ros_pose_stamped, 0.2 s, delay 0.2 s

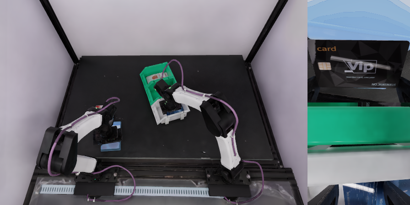R 346 -46 35, 22 -1 -97, 31 -95 8, 49. L 157 260 33, -11 0 -99, 20 -98 -2, 84. Camera -170 11 970, 51 3 -86, 2 -100 -2
right_pose: {position: {x: 0.3464, y: -0.0458, z: 0.0355}, orientation: {x: 0.981, y: 0.161, z: 0.109, w: 0.023}}
right_gripper: {position: 0.0487}
left_pose: {position: {x: 0.1572, y: 0.2603, z: 0.0335}, orientation: {x: -0.994, y: -0.099, z: 0.056, w: 0.005}}
left_gripper: {position: 0.0844}

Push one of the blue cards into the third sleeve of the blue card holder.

right_pose: {position: {x: 0.3418, y: -0.0410, z: 0.0368}, orientation: {x: 0.982, y: 0.163, z: 0.099, w: 0.009}}
right_gripper: {position: 0.0217}
left_pose: {position: {x: 0.1583, y: 0.2601, z: 0.0302}, orientation: {x: -0.994, y: -0.098, z: 0.054, w: 0.003}}
left_gripper: {position: 0.0801}
